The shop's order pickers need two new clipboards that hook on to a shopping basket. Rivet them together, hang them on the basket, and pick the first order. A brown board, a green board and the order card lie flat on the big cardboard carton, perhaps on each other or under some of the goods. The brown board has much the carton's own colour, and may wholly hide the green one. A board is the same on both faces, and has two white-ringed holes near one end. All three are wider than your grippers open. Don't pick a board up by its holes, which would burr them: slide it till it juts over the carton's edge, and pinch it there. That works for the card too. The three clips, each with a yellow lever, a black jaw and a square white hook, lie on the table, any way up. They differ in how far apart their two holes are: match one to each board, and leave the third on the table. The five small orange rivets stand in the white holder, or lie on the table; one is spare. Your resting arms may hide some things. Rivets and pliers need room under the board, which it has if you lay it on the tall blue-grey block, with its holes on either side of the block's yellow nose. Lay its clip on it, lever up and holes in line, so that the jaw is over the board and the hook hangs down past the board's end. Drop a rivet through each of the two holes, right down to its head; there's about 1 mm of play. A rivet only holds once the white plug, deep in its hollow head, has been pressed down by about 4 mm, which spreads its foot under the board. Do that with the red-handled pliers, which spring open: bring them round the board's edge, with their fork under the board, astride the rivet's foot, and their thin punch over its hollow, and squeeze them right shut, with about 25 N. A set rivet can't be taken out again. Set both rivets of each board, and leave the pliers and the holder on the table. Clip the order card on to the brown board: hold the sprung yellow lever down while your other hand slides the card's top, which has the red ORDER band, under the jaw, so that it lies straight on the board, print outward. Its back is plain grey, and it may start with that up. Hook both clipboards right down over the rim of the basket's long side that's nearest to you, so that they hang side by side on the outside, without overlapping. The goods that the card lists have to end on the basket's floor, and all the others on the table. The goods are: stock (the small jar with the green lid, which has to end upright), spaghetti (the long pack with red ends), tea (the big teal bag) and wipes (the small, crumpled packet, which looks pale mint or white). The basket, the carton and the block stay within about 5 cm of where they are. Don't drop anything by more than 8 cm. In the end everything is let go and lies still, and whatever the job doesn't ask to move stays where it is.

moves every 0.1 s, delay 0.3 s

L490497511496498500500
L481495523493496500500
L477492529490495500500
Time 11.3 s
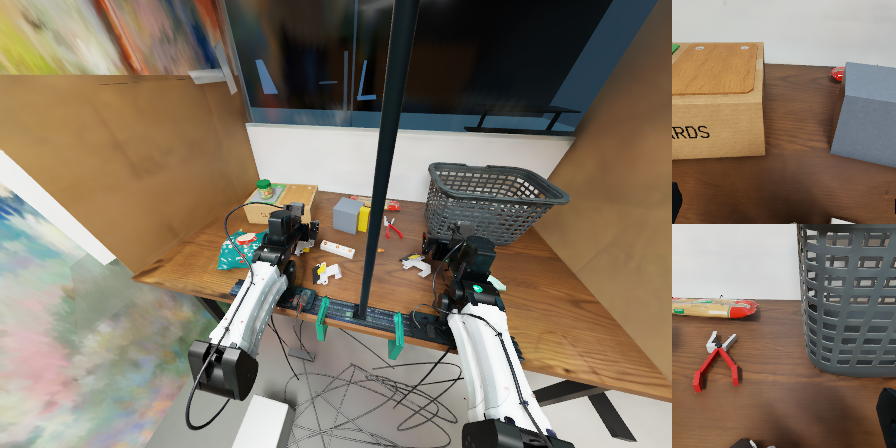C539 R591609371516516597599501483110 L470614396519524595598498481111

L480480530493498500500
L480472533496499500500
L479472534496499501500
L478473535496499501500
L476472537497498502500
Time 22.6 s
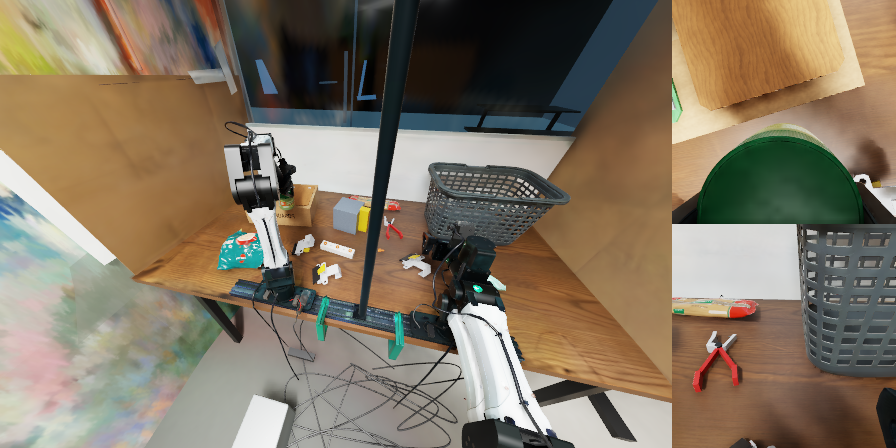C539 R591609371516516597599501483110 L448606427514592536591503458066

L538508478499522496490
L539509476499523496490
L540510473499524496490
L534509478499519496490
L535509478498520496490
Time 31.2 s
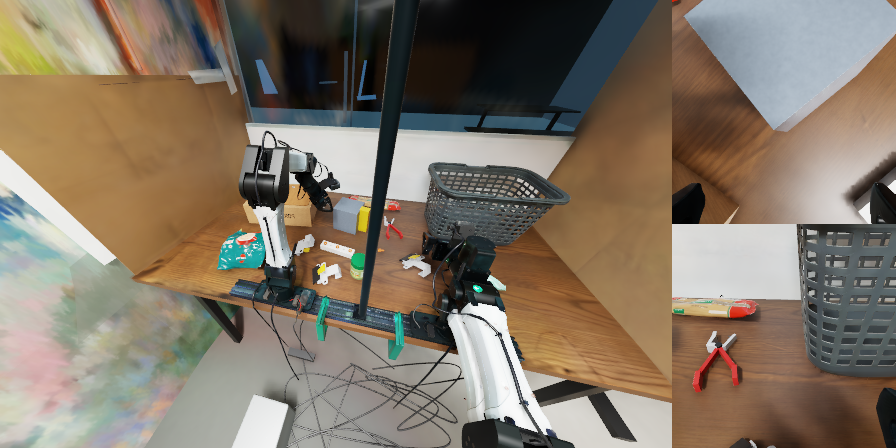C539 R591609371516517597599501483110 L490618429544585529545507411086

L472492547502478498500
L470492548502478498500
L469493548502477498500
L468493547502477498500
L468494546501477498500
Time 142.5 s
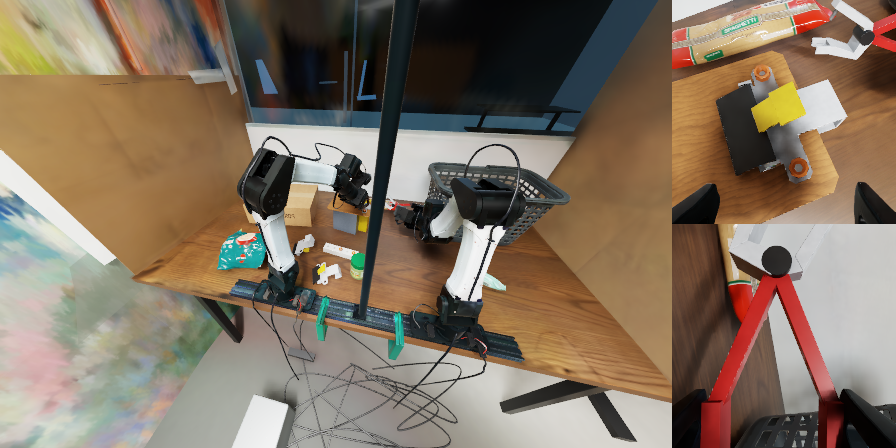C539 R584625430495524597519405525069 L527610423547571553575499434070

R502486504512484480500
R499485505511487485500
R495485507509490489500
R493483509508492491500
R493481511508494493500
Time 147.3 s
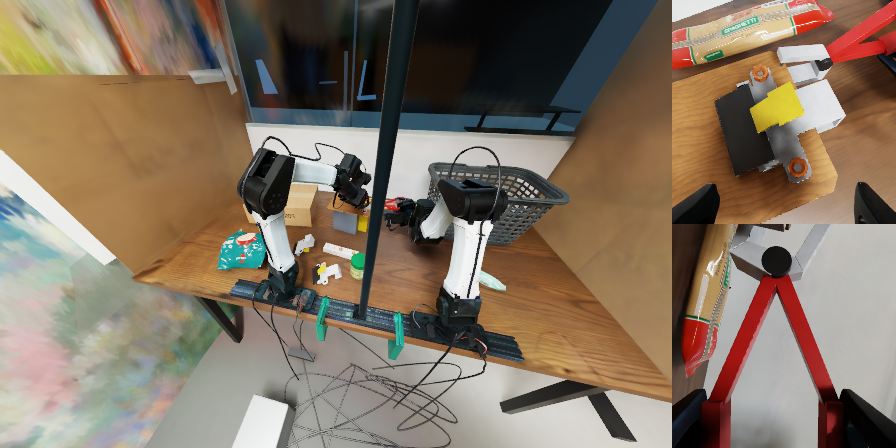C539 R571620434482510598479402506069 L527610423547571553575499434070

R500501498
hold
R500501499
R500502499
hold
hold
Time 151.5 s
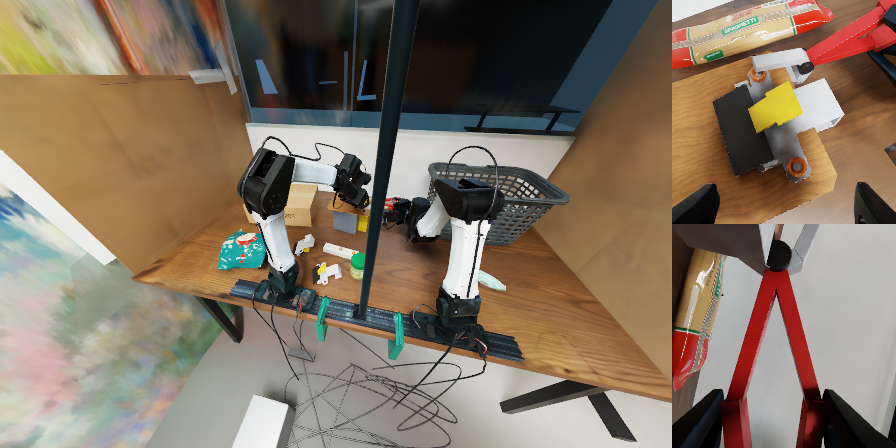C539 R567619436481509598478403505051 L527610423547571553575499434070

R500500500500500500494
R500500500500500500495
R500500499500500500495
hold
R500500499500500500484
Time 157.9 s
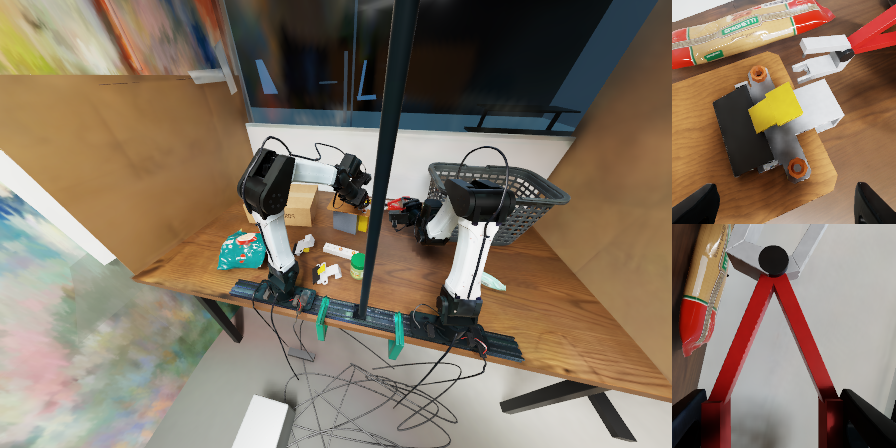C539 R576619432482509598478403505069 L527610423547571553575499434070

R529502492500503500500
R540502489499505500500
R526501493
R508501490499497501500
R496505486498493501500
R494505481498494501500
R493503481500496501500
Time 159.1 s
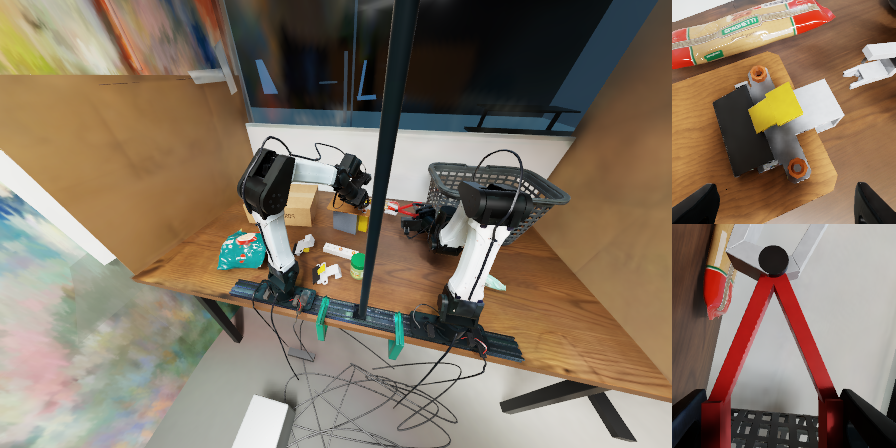C539 R586620421482510598479402506069 L527610423547571553575499434070

R489503483
R488503483499501502500
R488503483
R487502486499501502500
R487502491499500502500
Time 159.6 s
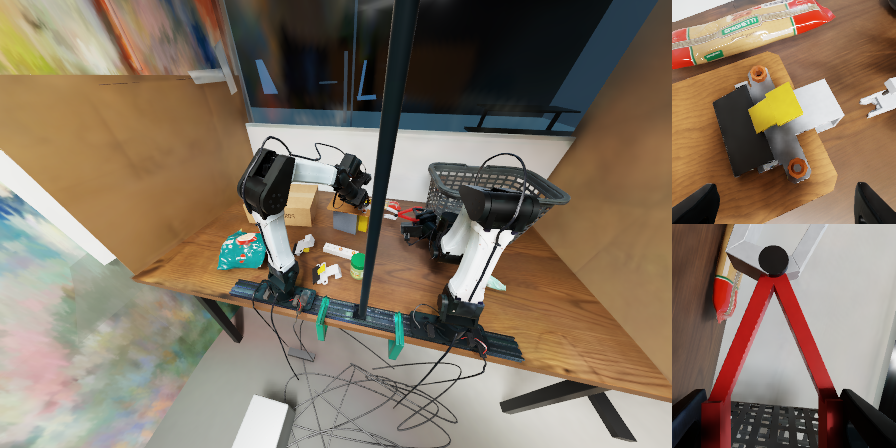C539 R583620413482510598479402506069 L527610423547571553575499434070

R488503494
R490503496500500502500
R490503496
R491504497498500502500
R493506497497500502500
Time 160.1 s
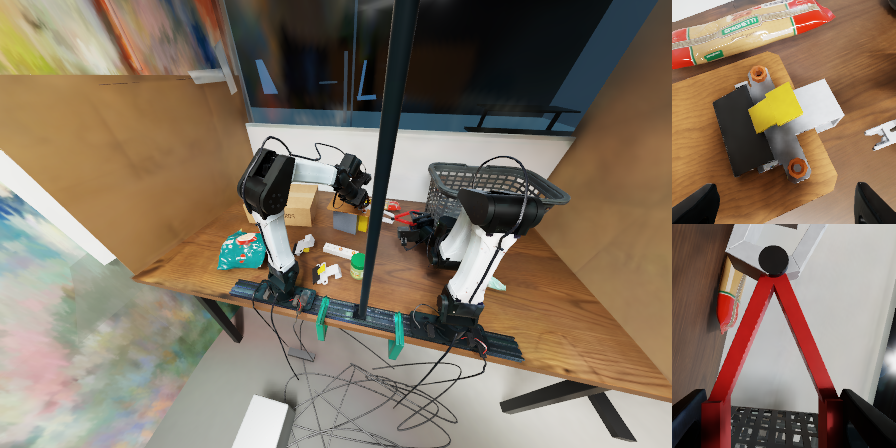C539 R578620408480509598478402505069 L527610423547571553575499434070

R496502498499503502500
R498501498500507502500
R499500499500507502500
R502501500500506502500
R502502501499504502500
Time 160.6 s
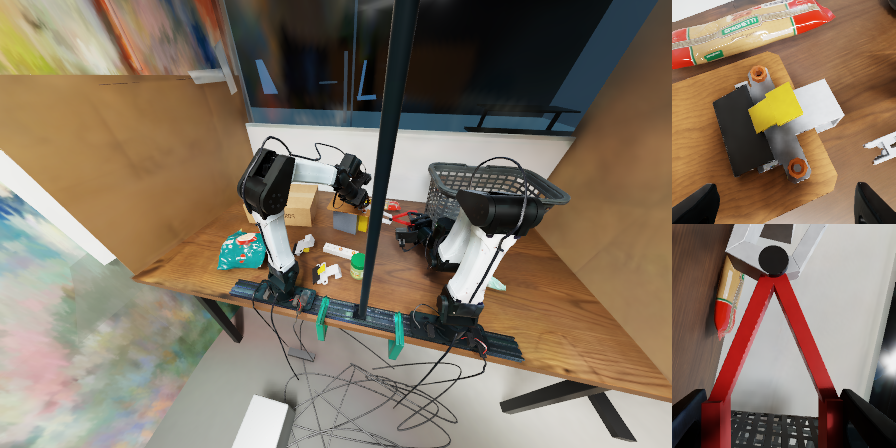C539 R576620406479508597478402504069 L527610423547571553575499434070

R500503501499503502500
R499504501498502502500
R499504501498501502500
R500504501
R500504500
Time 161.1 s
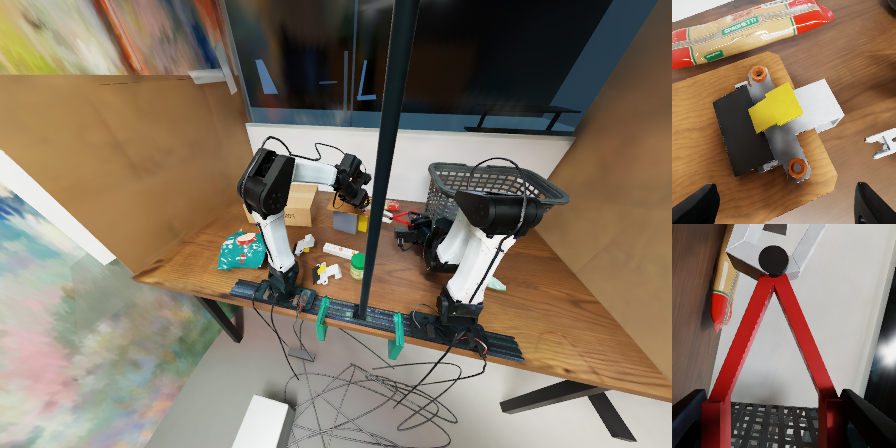C539 R576619406484507598479402503069 L527610423547571553575499434070

R499503500
R499503500
R499503500
hold
hold
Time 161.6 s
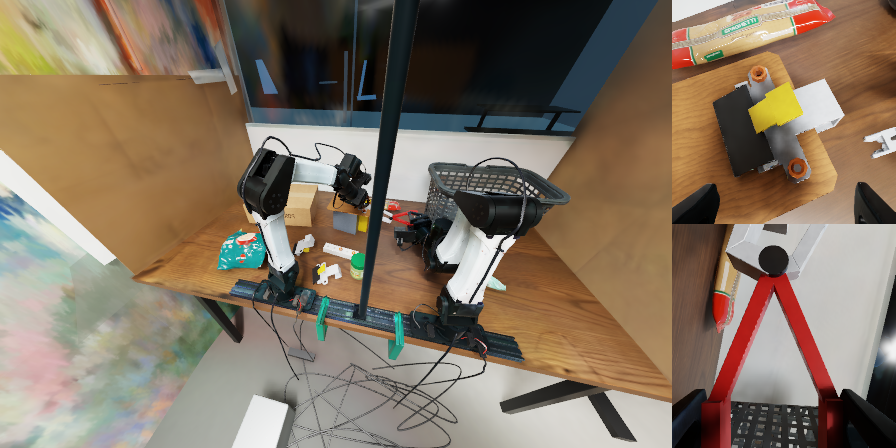C539 R576619406484507599480402504069 L527610423547571553575499434070

R490504503500499500500
R480505506499497500500
R483504506
R489497509
R491494512503501500500
R489492514504501501500
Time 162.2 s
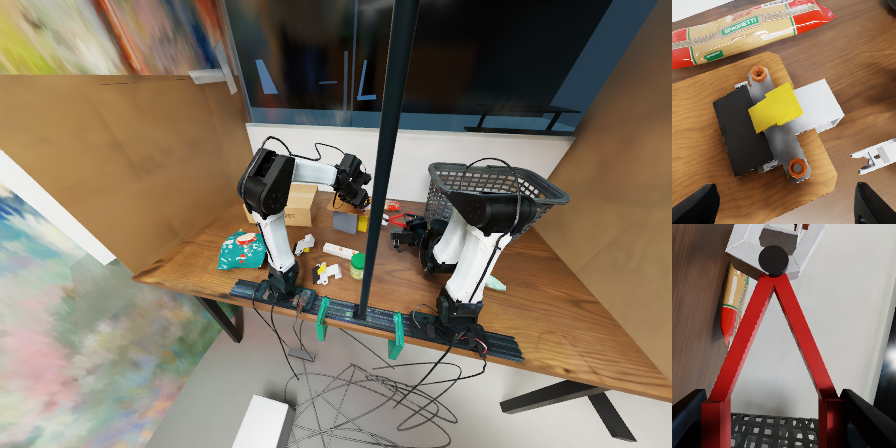C539 R571622405481510598480402506069 L527610423547571553575499434070

R490492513504501501500
R493490511504502501500
R495489511504502500500
R495489511504502500500
R495489511503502500500
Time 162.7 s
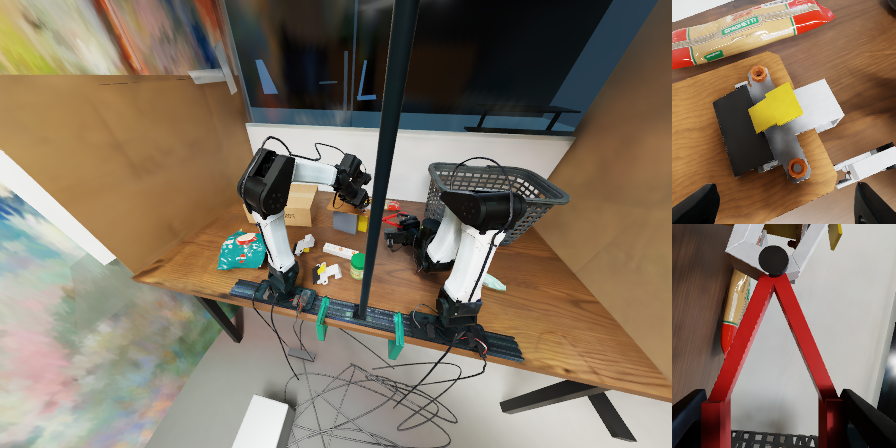C539 R566622407480510597480402506069 L527610423547571553575499434070

R494491510503501500500
R497492510502502501500
R499492510502504501500
R500493509502503500500
R501492508503502500500
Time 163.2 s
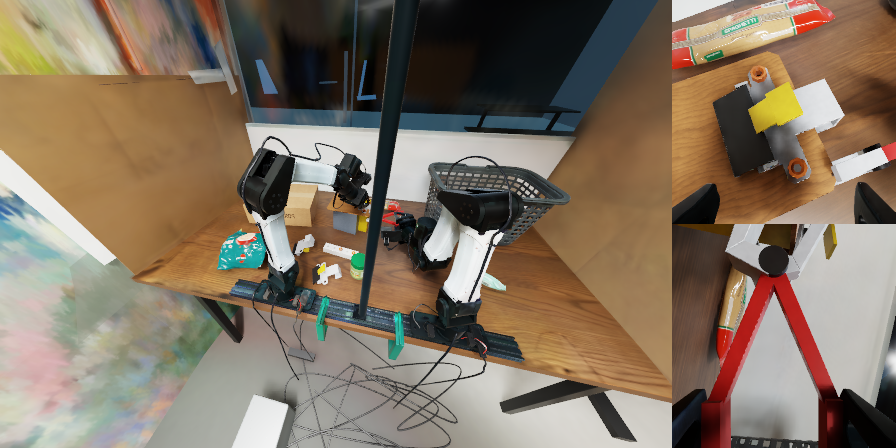C539 R563622409481510598480402506069 L527610423547571553575499434070

R501492507503502500500
R500492507
R500492507
R500492507
R500494505
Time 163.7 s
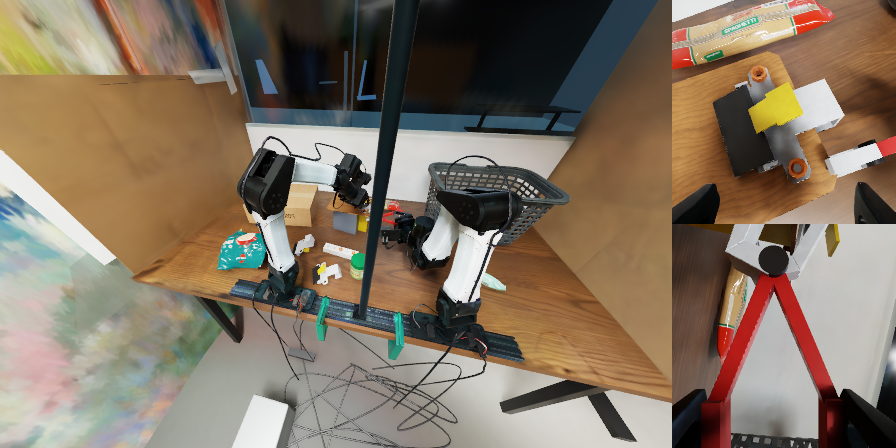C539 R563622410484510598480402507069 L527610423547571553575499434070

R500497502
hold
hold
hold
hold
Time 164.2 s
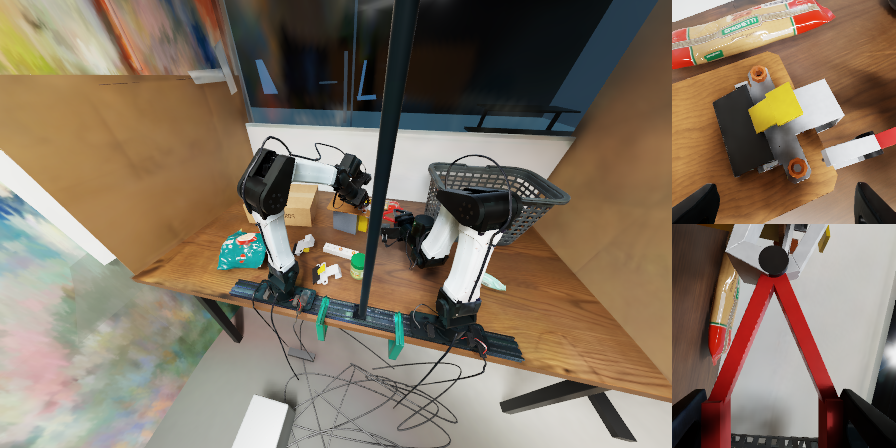C539 R563620411484508598481402505069 L527610423547571553575499434070

hold
R499498501
R499495502500499500500
R499494502
R499491501
R499490500503498500500
R499492500
R499492500
R499493500
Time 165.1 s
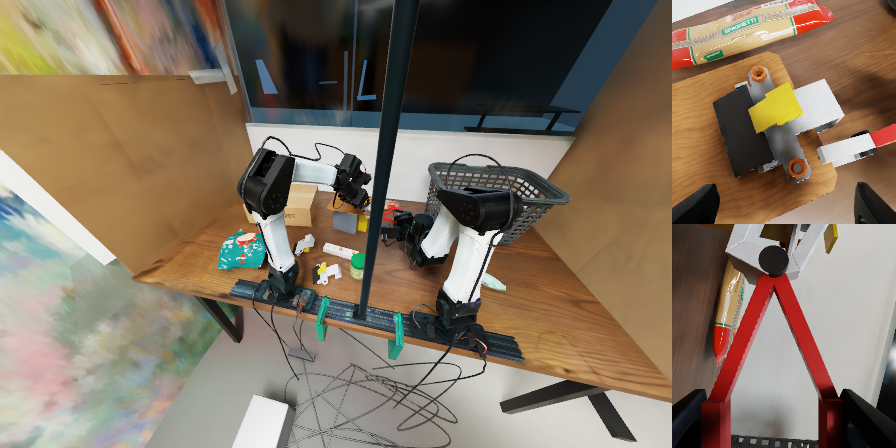C539 R563621412485510598480402507069 L527610423547571553575499434070

R499495500
R499498500
hold
hold
hold
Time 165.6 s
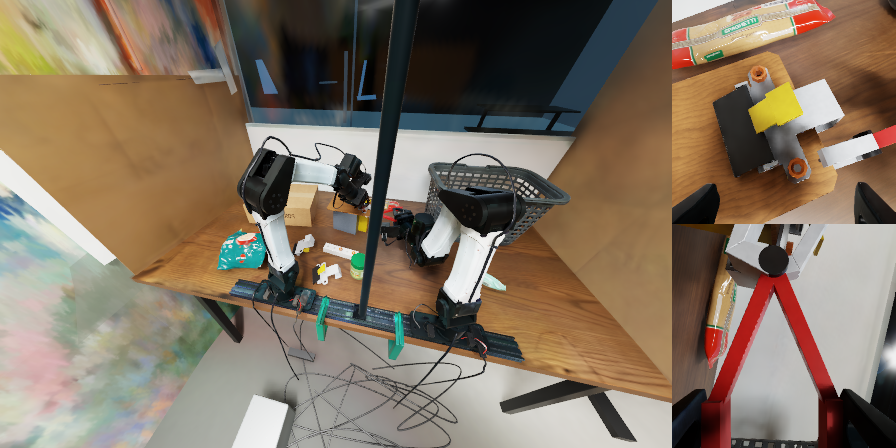C539 R562619412483508598480402505069 L527610423547571553575499434070

hold
R499500502500501501500
R496500503
R494500504
R493503503499502501500
R494503503
R496503502
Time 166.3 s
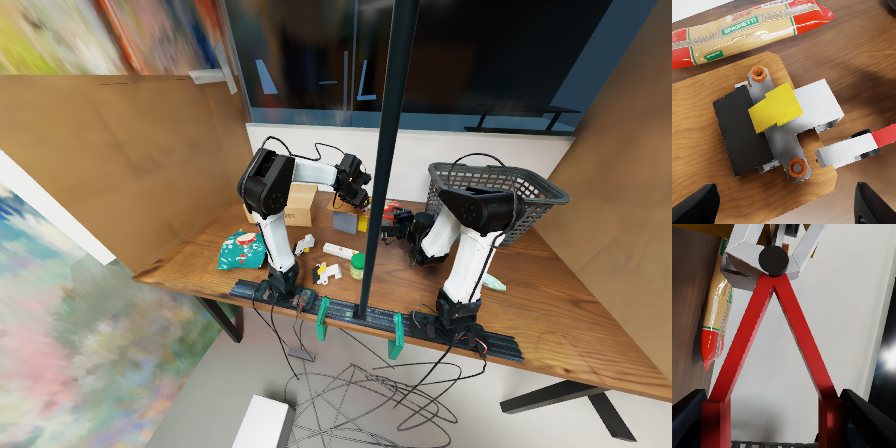C539 R562618413482507598480402504069 L527610423547571553575499434070

R498504502
R498504502
R498504502
R498504501
R498504501
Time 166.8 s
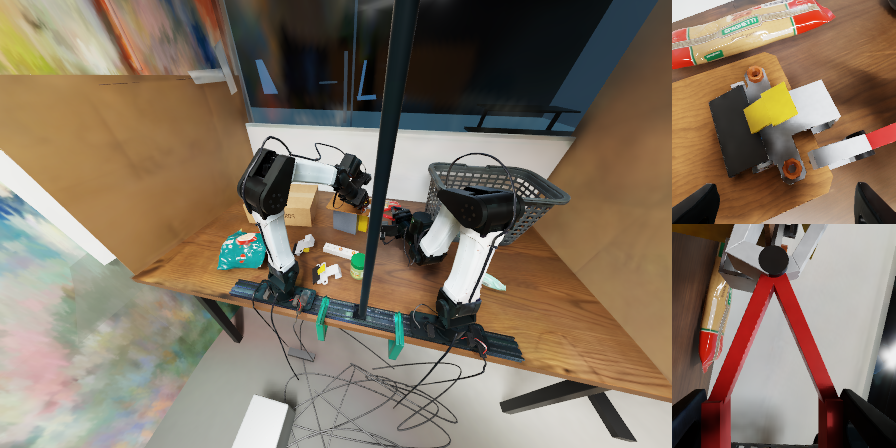C539 R561618413483507598480402504069 L527610423547571553575499434070

R499503500
R500503500
R501502500
R501502500
hold
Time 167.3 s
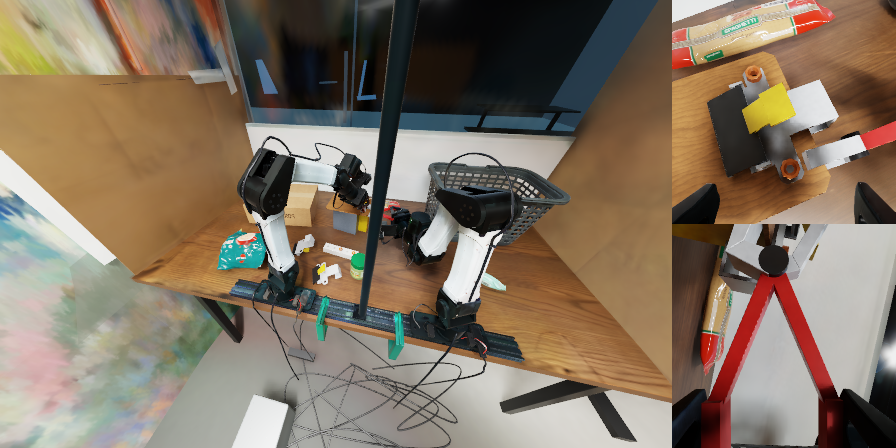C539 R560618413484507598481402504069 L527610423547571553575499434070

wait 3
R498501500
R495501502
R494501502
R496500502
R498500500
hold
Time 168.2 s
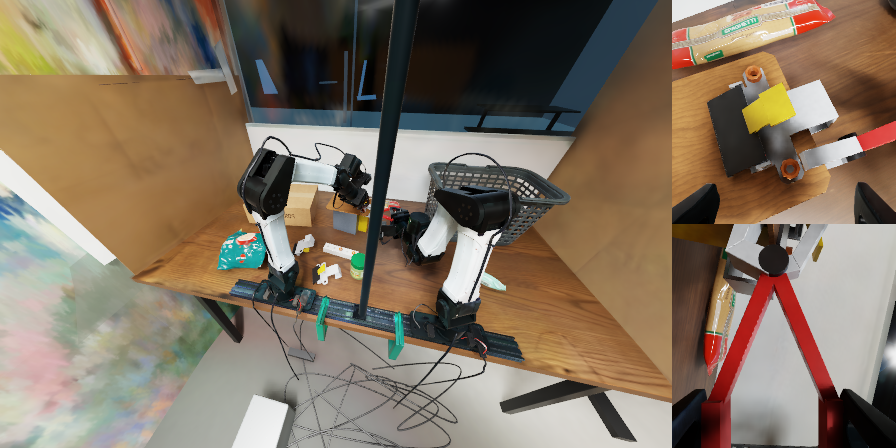C539 R559619414484508598481402505069 L527610423547571553575499434070

hold
hold
R499499500500499499489
R499499500500499499489
R499499500500499499493
hold
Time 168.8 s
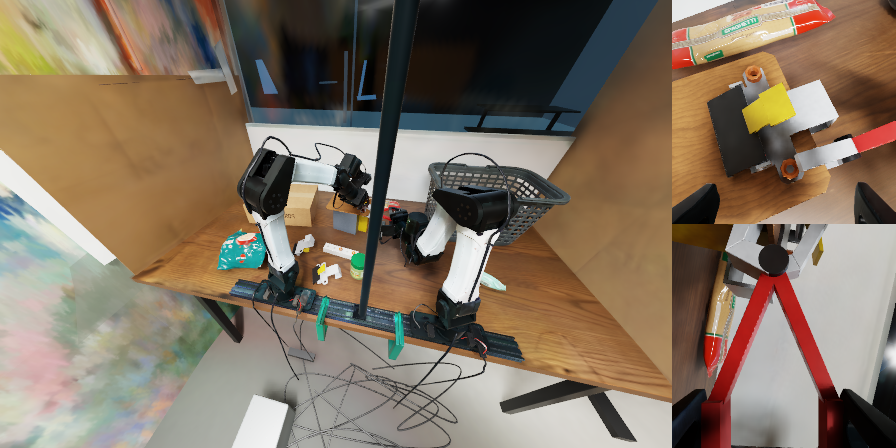C539 R559619414485508598481402505067 L527610423547571553575499434070

hold
hold
R499499500500499499489
R499499500500500499489
R500498499500500500494
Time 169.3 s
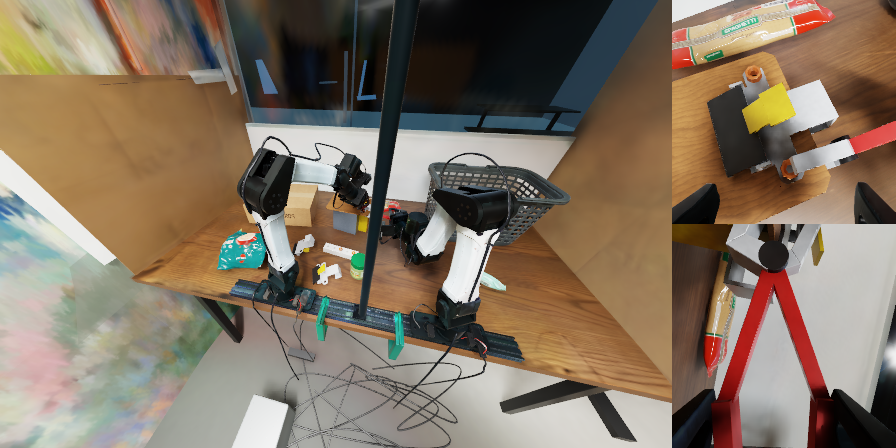C539 R559619414484508598481402505060 L527610423547571553575499434070

R500498499
R500498499
hold
R500499499501500500489
R500499499501500500489
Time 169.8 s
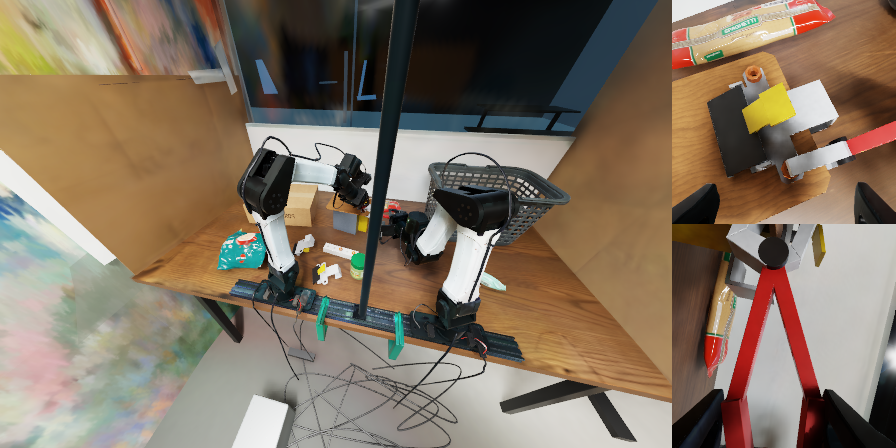C539 R559619414484509598480402506051 L527610423547571553575499434070

R500500499500500500494
hold
hold
hold
R500501499500500500485
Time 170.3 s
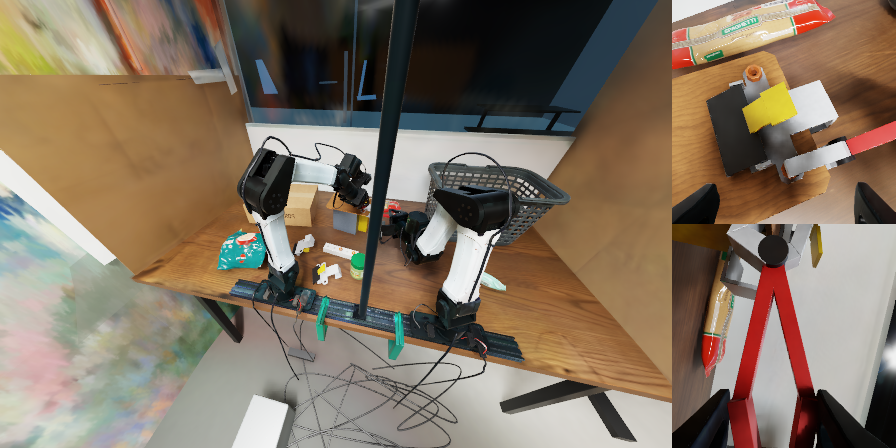C539 R559619414484508598480402505045 L527610423547571553575499434070

hold
R500501499500500501489
R500501499500500501493
R500501499500500501493
R500501499500500501493
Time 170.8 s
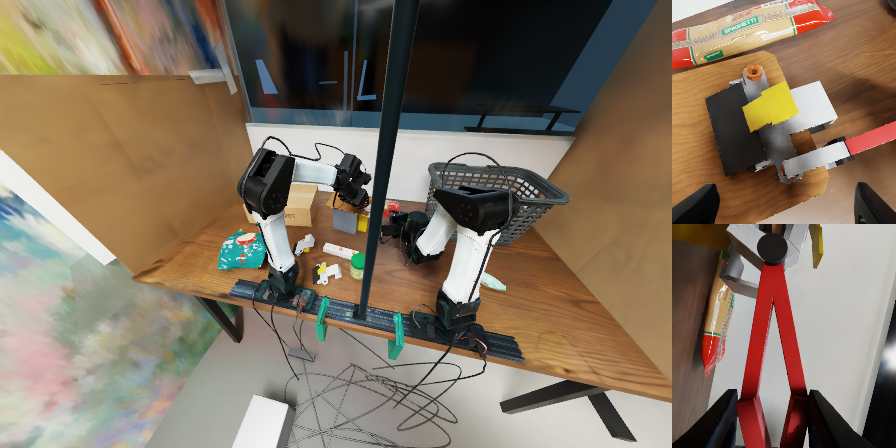C539 R559619414485508598480402505037 L527610423547571553575499434070

hold
hold
hold
hold
hold
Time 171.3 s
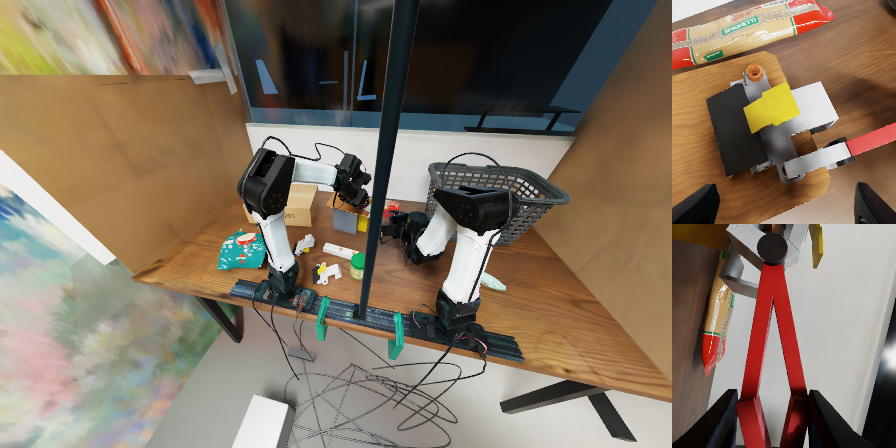C539 R559619414485508598480402505037 L527610423547571553575499434070

hold
R500501501500500500514
R500501501500500500509
R500502500
R500503500
R500502501
R500502500
R500502500
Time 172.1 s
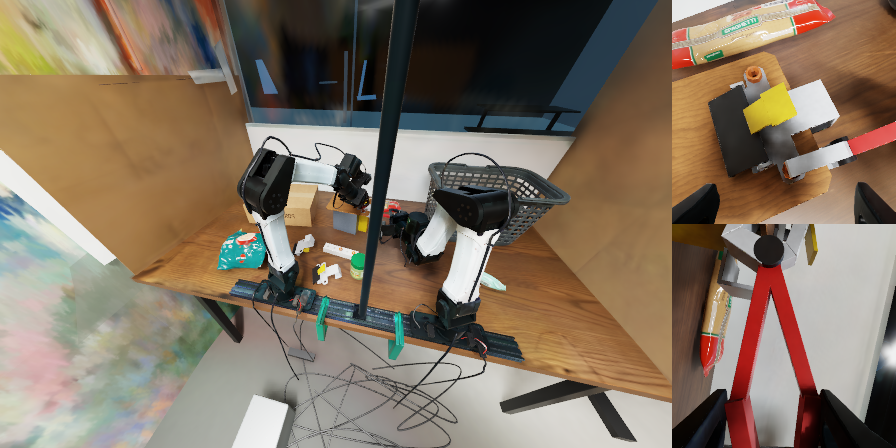C539 R559618414485507599481402504048 L527610423547571553575499434070

R500502500499500499511
R500502500499500499511
R500502500499500499505
hold
hold
hold
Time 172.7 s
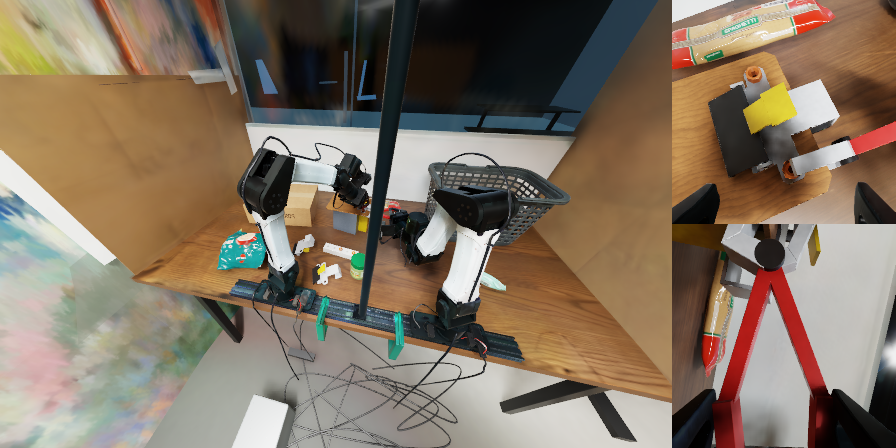C539 R559619414485508598481402505059 L527610423547571553575499434070

R500500501500500499508
R500499501500500499508
hold
R500498501
R500498501
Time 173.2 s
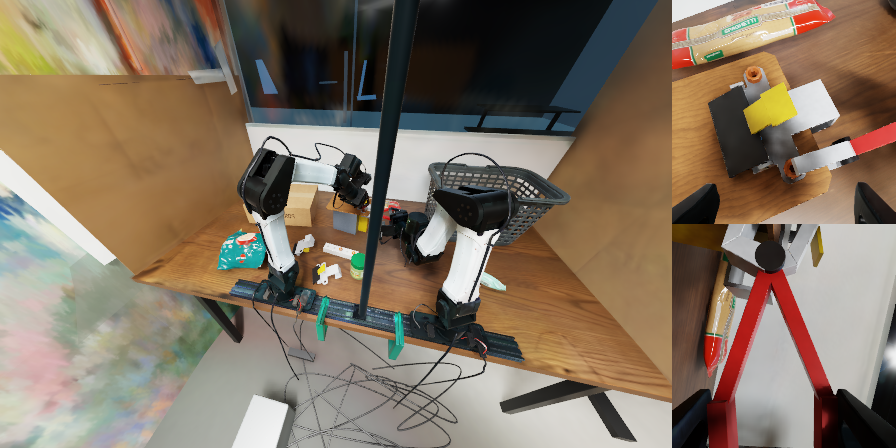C539 R559619414484508598481402505066 L527610423547571553575499434070

R500498501
R500498501
hold
hold
hold
hold
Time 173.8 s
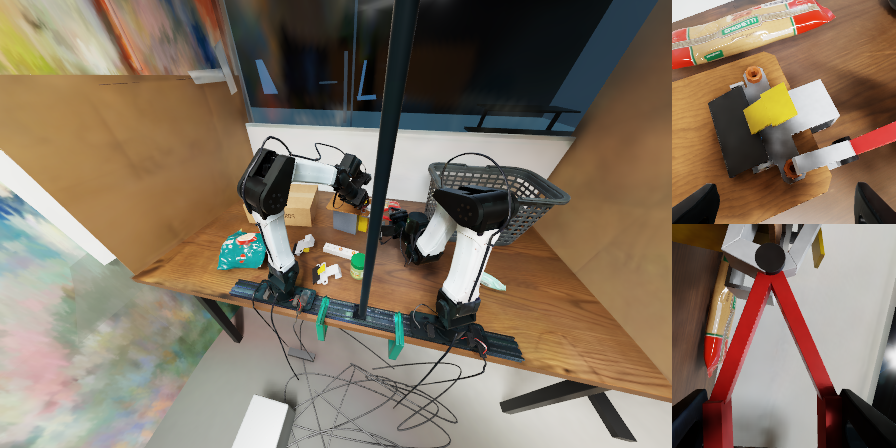C539 R559619414484509598480402505068 L527610423547571553575499434070

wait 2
R500497500
R500496500
R500495500
R500496500
R500496500
R500496500
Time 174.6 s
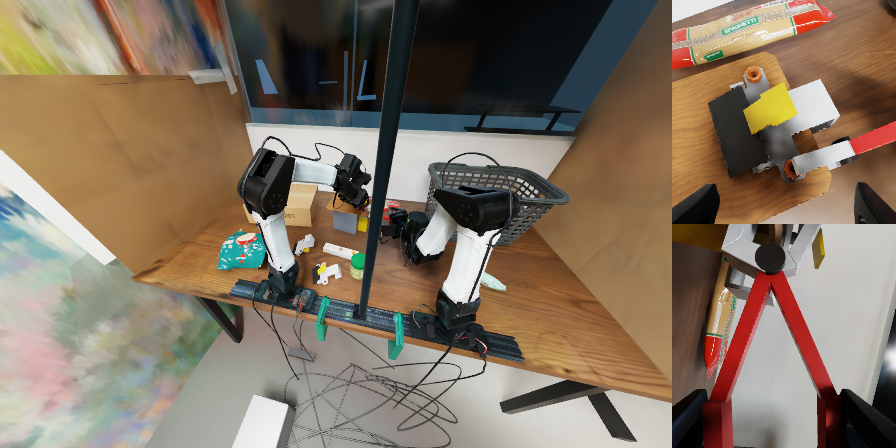C539 R559619414484509598480402506068 L527610423547571553575499434070

R500496500
R500496500
R500497500
hold
hold
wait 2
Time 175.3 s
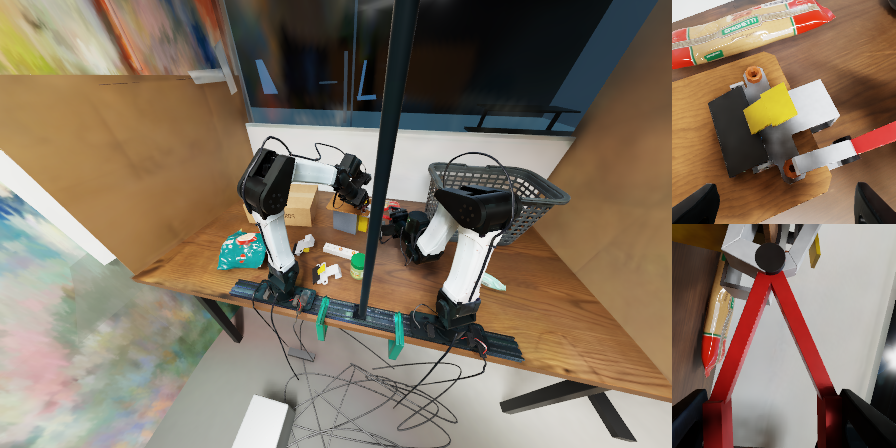C539 R559618414484509598480402505068 L527610423547571553575499434070

R507500498
R513501497500502500500
R517502495
R520504493499503500500
R518505492
R515505492
R515505492
R515506492
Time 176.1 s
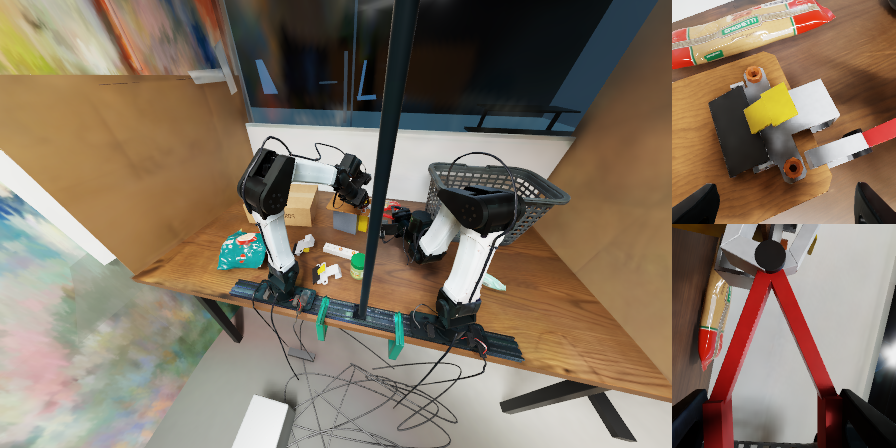C539 R562617414485508599480402504068 L527610423547571553575499434070

R514506492
R512506492
R509506491498499500500
R507505491499497500500
R505506491
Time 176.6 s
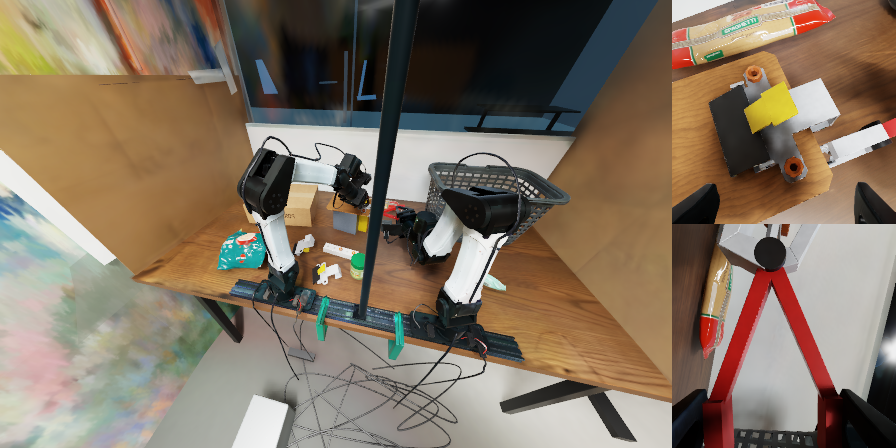C539 R566617413486507599480402504068 L527610423547571553575499434070

R503506493
R502508493
R503508494
R503508494
R503506495
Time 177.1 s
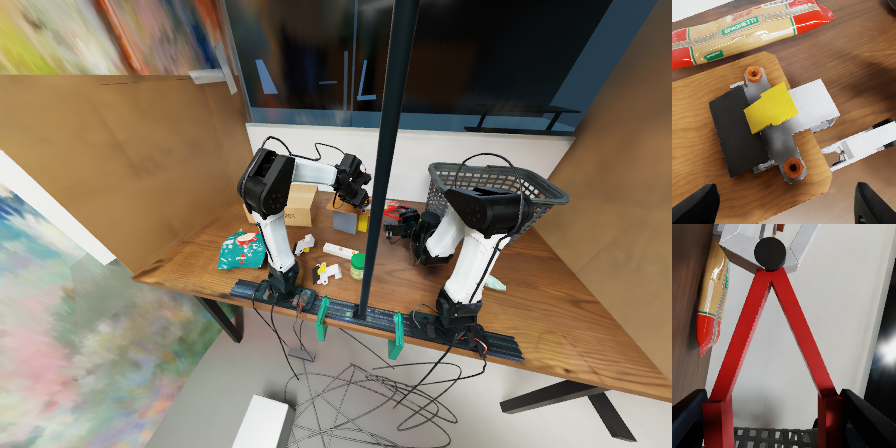C539 R567616412484506599481402503068 L527610423547571553575499434070

R502504497
R502502499
hold
hold
hold
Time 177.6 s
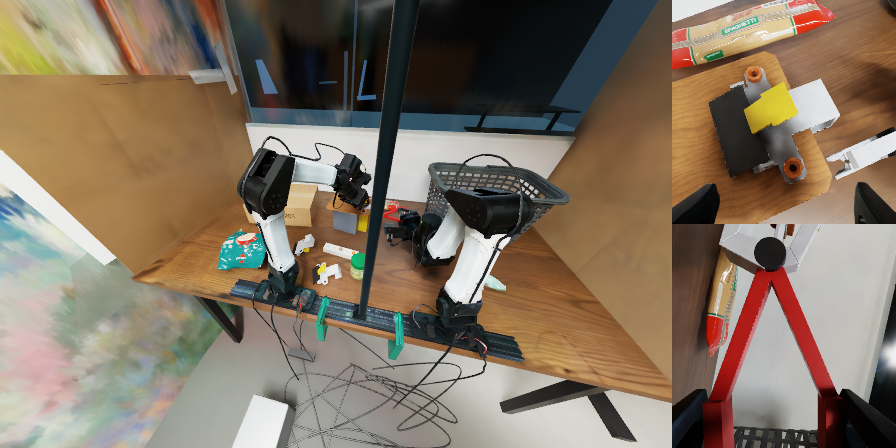C539 R567618411483508598481402505068 L527610423547571553575499434070

hold
R509501496 L486501505499498501500
R518501493 L472501510499496501500
R523501491 L461501514498495502500
R512498494 L470500509
R510499493500498500500 L471498507499499501500
R512499492499498501500 L469496507499500500500
R518500490498500502500 L460495511499498500500
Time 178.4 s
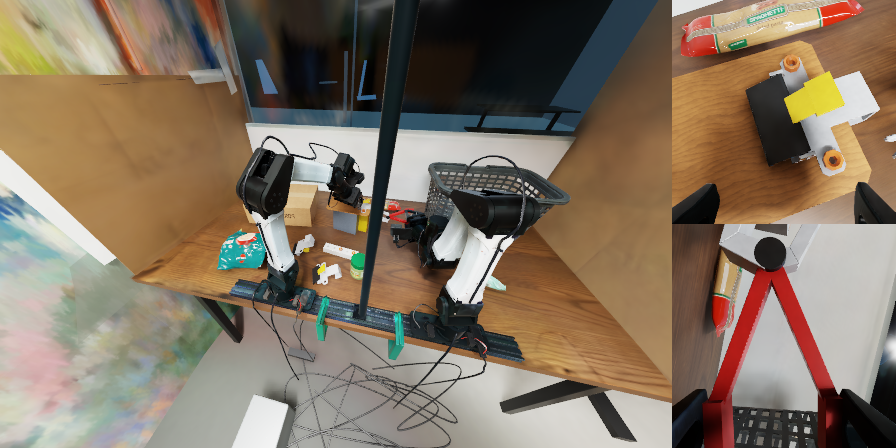C539 R575619409487508599481402506068 L519611427542573554579500439070

R510500493 L473492506
R501505495496501506500 L475491506501501499500
R496507496494503509500 L472490508501501499500
R496509496492506513500 L462490512501499500500
R497505498495506510500 L475488510
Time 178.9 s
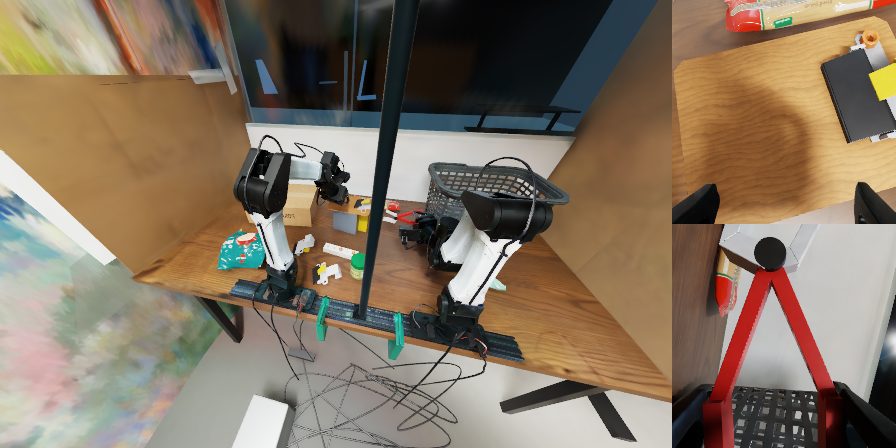C539 R581618406488509599482402507068 L506613432537576554583499444070

R498504499495508511500 L477486511502501499500
R498508498493509512500 L473486513502500499500
R498507497492511514500 L464489517501498500500
R500504498495509511500 L476492513
R500503498496510511500 L477496513500501500490
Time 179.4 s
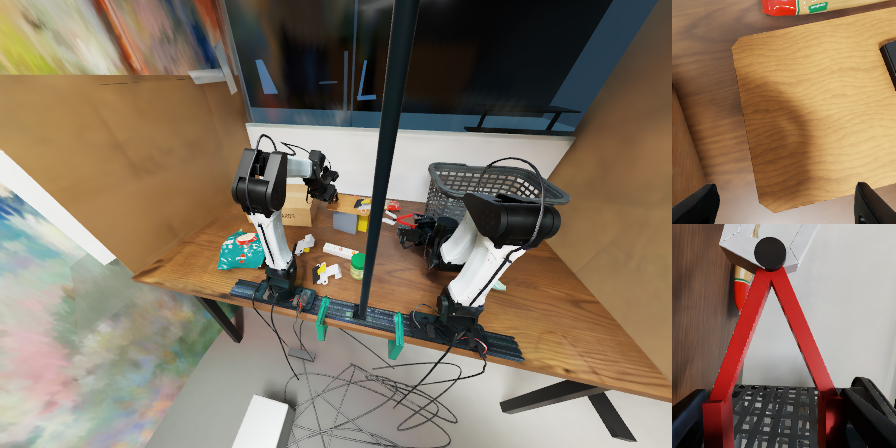C539 R580621404491516598493401516068 L493613435533578553586498448070

R499506498494510512500 L472497514499500500490
R498508497492511514500 L463496518499498500495
R500502500496509511500 L475495514
R500498502498510511500 L476495513501501500500
R499500502496510512500 L473495514500500500500
